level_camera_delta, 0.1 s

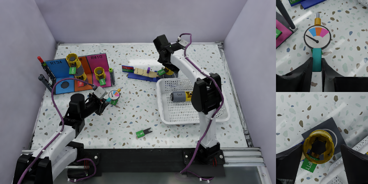R 187 833 634, 41 75 51, 77 1 -64, 73. L -162 863 426, 60 37 71, 76 1 -65, 18. Camera 967, 0 87 49, 100 0 0

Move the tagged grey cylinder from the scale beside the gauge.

R497520505497499502501 L500500500500500500482
